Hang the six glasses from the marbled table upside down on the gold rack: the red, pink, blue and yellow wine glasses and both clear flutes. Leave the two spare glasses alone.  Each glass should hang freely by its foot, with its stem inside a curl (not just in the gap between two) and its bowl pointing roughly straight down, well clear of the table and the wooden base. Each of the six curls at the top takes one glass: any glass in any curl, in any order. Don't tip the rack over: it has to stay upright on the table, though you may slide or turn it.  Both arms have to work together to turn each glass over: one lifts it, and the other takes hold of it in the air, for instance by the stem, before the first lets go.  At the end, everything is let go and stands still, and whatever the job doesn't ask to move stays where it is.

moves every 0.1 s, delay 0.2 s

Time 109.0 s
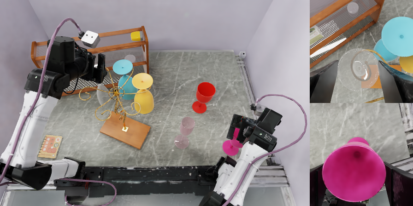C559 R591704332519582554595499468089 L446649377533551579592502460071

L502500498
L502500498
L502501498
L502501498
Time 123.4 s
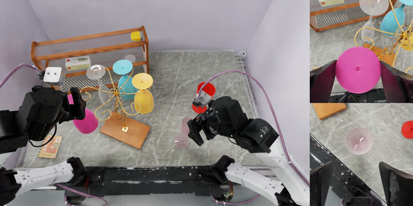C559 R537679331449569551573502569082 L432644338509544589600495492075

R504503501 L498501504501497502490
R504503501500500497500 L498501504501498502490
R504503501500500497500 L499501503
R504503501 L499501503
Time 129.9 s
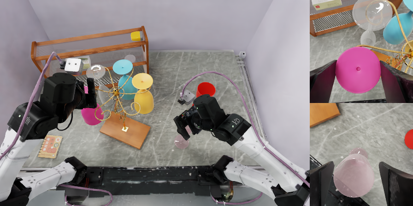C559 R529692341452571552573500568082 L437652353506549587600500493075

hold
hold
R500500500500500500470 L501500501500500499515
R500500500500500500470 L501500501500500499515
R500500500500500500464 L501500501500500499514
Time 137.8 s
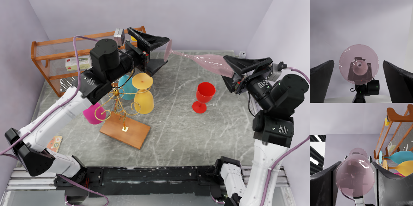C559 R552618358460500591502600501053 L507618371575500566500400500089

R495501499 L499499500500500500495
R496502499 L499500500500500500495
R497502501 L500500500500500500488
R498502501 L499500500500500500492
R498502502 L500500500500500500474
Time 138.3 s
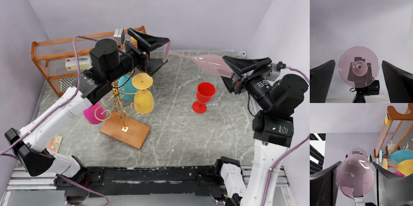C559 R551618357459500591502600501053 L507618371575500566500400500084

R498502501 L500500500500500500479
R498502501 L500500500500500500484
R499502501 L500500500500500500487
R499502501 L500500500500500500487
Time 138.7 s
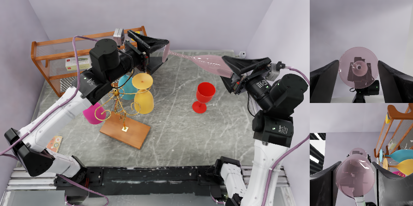C559 R550618357458500591502600501053 L507618371575500567500400500070

R500502501 L501500499500501500487
hold
hold
hold
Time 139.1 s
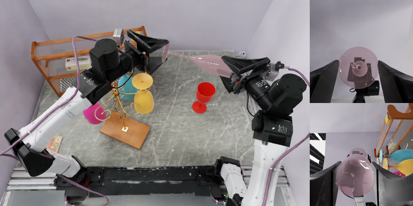C559 R550619358458500591502600501053 L507619371574500567500400500070

hold
R500501500499500499538
R501501500499500499538
R501501500499500499532
R501500498
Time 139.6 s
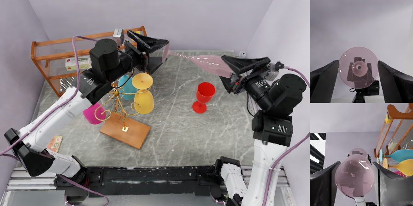C559 R550619358458500591502600501072 L507619371574500567500400500070

R511499495
R521499492
R530499489500500498500
R529499484501497497500
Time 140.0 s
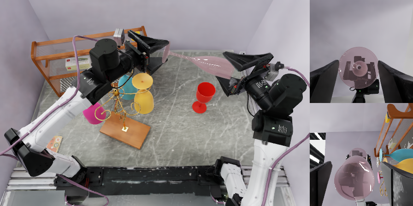C559 R552619358459500591501600500089 L507619371575500566500400500070

R518509486500492493500 L496502492503501504490
R511519491499490488500 L492505483505503509490
R500532499498488482500 L487507470508505514490
R495540505498490479500 L483508459511507519490
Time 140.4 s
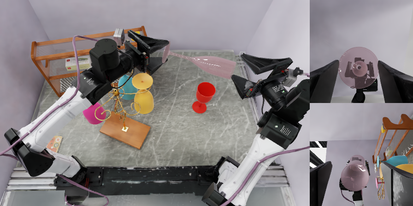C559 R564620356465501594504600500089 L507619371575500566501400500070

R492544508498492476500 L482508454514508521490
R491547509498493473500 L483511453515509524490
R495550512497496472500 L484517458515508525490
R499551512496497472500 L484519463515507526490
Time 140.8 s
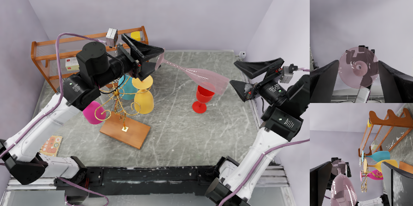C559 R563629358456510589521598499089 L501616360579502562512401488070

R501550512496498471500 L484519465516506526490
R502547511496498471500 L483518465517506526490
R502544509497497471500 L481518466518506526490
R503542508497497471500 L479519469518506526490
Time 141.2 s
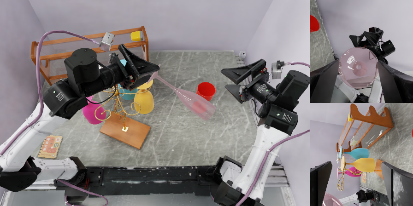C559 R559642361455524586547588500089 L497619346583511555532410471070

R505541508497497471500 L479520473518505526490
R506541508496497471500 L480522475517506526490
R506540508496497471500 L481524476517506526490
R507539508496497471500 L480525478517506526490
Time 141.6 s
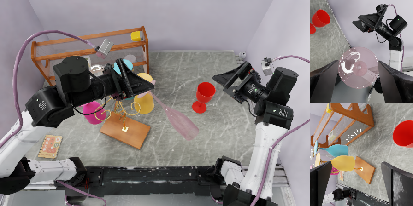C559 R558650362457535584566575502089 L492621336584518551543422455070

R508539508496497471500 L479525480517506525490
R510540508495497471500 L478523482518506525490
R511542508494497471500 L477522485518506524490
R511542508494497471500 L477522486518507524490
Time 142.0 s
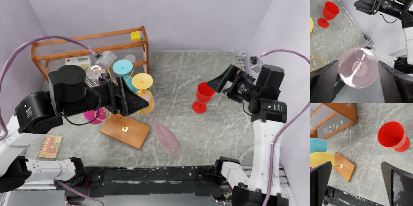C559 R557659364463546581582557505089 L488626328585527546552439440070

R511542507494497471500 L475523490519506524490
R512541507494496471500 L474523492520506525490
R512540509495496471500 L473522496521506525490
R513540512495496471500 L473521500521505525490
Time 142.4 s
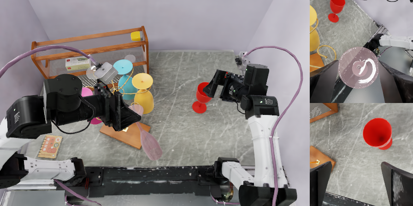C559 R558669366472558576593535508089 L483630321583535543555460427070

R511539516496497475500 L475519504519504523490
R510533519498498480500 L478518506517503520490
R509526520500499484500 L482515506514502517490
R507519519502500488500 L485513506512502514490
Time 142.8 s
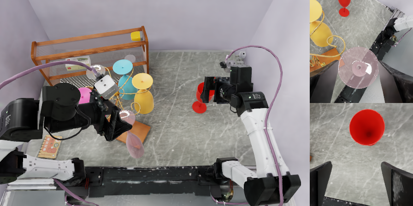C559 R558681368482569570598513513089 L477634319580543543554483417070

R505514518503500491500 L487512505510501513490
R504511516502500494500 L490511506508500511490
R503510514502500496500 L492511506507500510490
R502509512502500497500 L493510506506500509490
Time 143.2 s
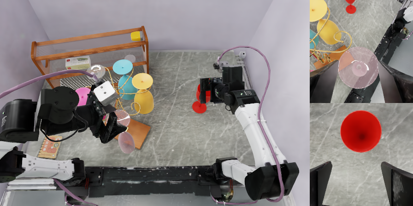C559 R560688373488571569599503513089 L473636319577546544552496415070

R502509511 L493510505506500509490
R501509510 L493510505506500509490
R501509510 L493511504505500509490
R501508507 L494510505504499508490
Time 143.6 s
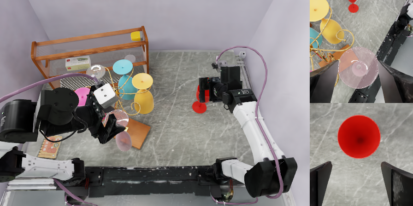C559 R560689375489571570599502513089 L473637319576546545551500414070

R502506505 L495510505504499508490
R502504504 L496509504503499507490
R502504503 L497509504503499507490
R502504502 L497508504503499506490
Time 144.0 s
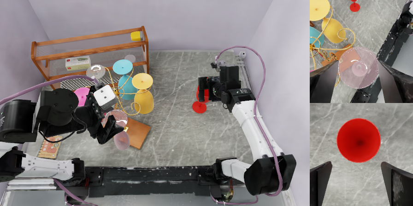C559 R559690377489570571599502513089 L472637319576547545550502414070

R502504502 L497507504502499505490
R502504502 L497505503502499504490
R501503501 L498504502
L499503501
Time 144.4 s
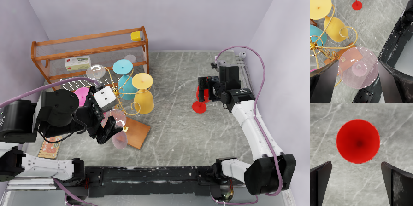C559 R560691377490570571599501513089 L471638320574548547551506414070

L501502500
L502502500
L502502500
L502501500
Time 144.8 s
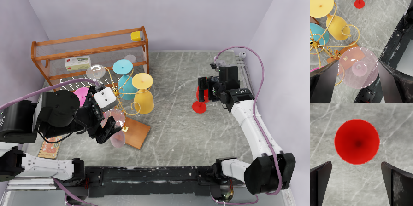C559 R560692377490570570599500513089 L470638320573549548551508414070

L502501500
hold
hold
hold
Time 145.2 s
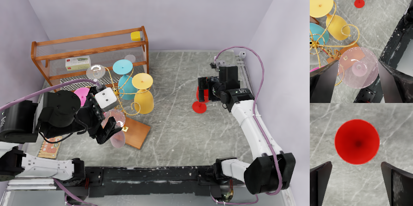C559 R560692377490570570599500514089 L470639320573549548551508414070

hold
R500504502 L504496507499498497490
R500509505499500500500 L507493514498495496490
R500511507 L507493520498493496490
R500511509 L507492522498492496490
R501509510 L506490521498493495490
R501508510500501500500 L503488520499494494490
R501507510 L500485520499494494490
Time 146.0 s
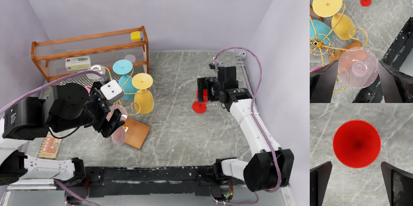C559 R560694379490571569599500514089 L471641327567552553559506419070

R501508510 L500484520500494493490
R502508510 L497483519500494493490
R502508510 L496485519500493493490
R501508510501502501500 L492486517500493494490
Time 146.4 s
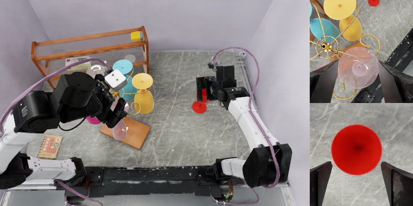C559 R559697381491571569599500514089 L471641334562554557566504425070

R501508509 L490486515500492493490
R501508509 L485489510500492493490
R501507509 L482491506499492493490
R501507510 L479493500499492493490
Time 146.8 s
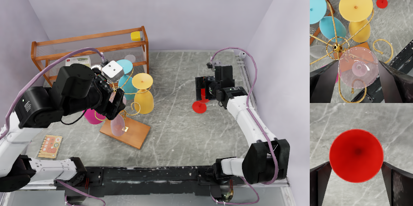C559 R559699383490571570599500514089 L468642340557555561573501432070

R501507509 L477496496499493494490
R501507508 L477498491499494495490
R501507508 L478500488499494495490
R501507508 L481500484499496496490
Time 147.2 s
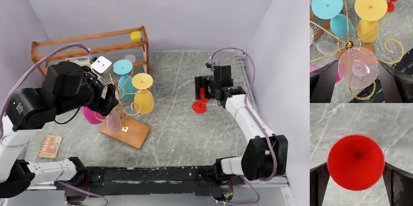C559 R559701385491571570599500513089 L462640342553553566578499438070

R501507508 L483501482500498496490
R501507507 L486501480500499497490
R501506506 L488502479500501498490
R501505505 L493501478501503499490
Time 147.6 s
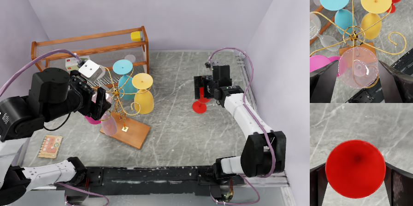C559 R559703388491571570599500513089 L456640338553549569580498440070

R501505505 L497500478501505499490
R500502504 L505499482500506500490
R500500503500500500500 L509497486500507500490
R500499502 L513495495501506500490
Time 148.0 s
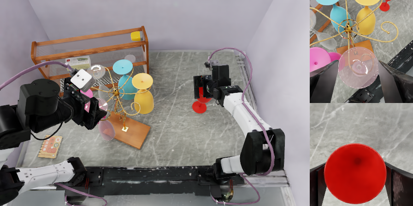C559 R559703389491571570599500513089 L455639331559547566575499434070

R500498502 L517492501501505499490
R500498502 L513497507501501498490
R500498502 L511500508502501497490
R500498502 L506503506503500496490
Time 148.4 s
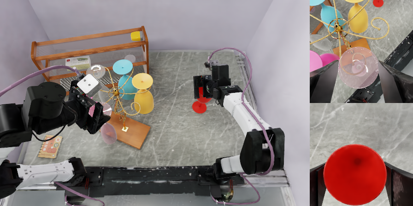C559 R559704389491571570599500513089 L459641329562549561570500429070

R500498502 L504506503502501496490
R500498502 L503505501502501496490
R500497502 L503500501502501495490
R500497502 L503499501502500496490
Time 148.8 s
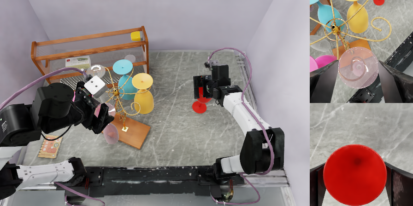C559 R559704389491571570599500513089 L461645330561550561570501429070

R500496502 L502499501502500496490
R500497501 L501500501502500497490
L500502500502500497490
L500500500502500497490
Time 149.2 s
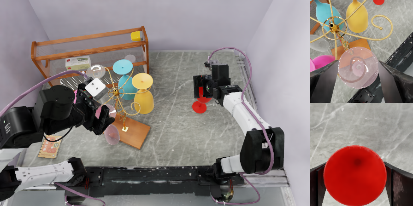C559 R559704389491571570599500513089 L461647330562550561570501429070

hold
hold
hold
hold
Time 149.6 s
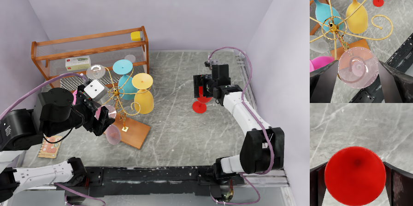C559 R559703389491570570599500513089 L461648330563547562570500428070

R500501499500500500491 L500500500500500500514
R500500499500500500491 L499500500500500500512
R500500499500500500480 L499500500500500500511
R500500500500500500486
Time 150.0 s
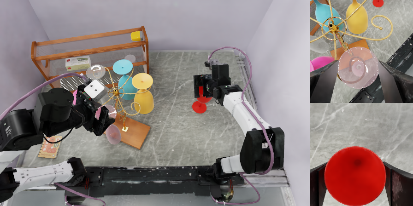C559 R559703389491570570599500513082 L461648331563547562570500428081

R500484499500501501487 L500488500499499499500
R499468499501501502487 L501476500
R498450496502503508490 L509462504496496492500
R496438493504506514490 L515456507494494486500
